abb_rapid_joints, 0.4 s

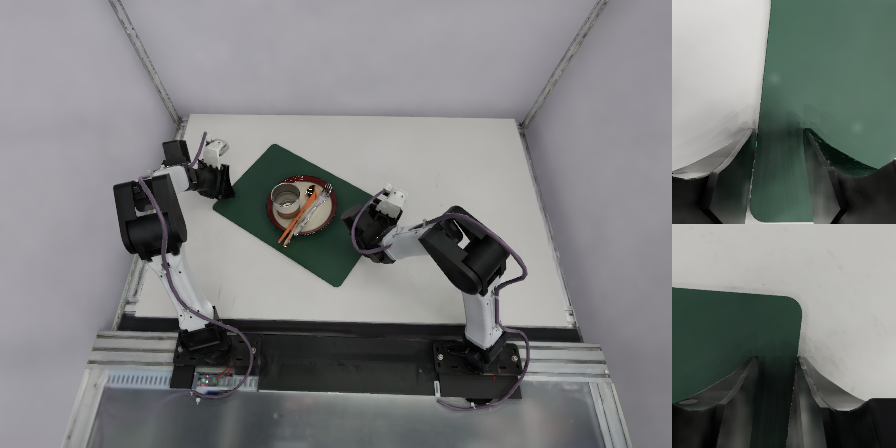R joints 46 115 54 11 56 53, 374 -97 21, 85 -32 -43, -40 -90 -13, 29. L joints 16 118 74 -13 34 26, 455 357 23, 57 -41 -71, -40 -90 19, 32. Camera -166 15 950, 49 2 -87, 3 -100 -1
T_ROB_R: MoveAbsJ [46.0,114.9,54.1,10.6,55.6,53.1], vmax, fine, tool0;
T_ROB_R: g_MoveTo 29.3;
T_ROB_L: MoveAbsJ [15.8,118.1,73.8,-12.9,33.8,25.9], vmax, fine, tool0;
T_ROB_L: g_MoveTo 31.5;

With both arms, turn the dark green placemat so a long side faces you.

T_ROB_R: MoveAbsJ [44.8,112.3,50.6,14.8,48.5,47.3], vmax, fine, tool0;
T_ROB_R: g_MoveTo 30.2;
T_ROB_L: MoveAbsJ [15.1,118.5,71.0,-10.3,32.0,24.2], vmax, fine, tool0;
T_ROB_L: g_MoveTo 30.4;
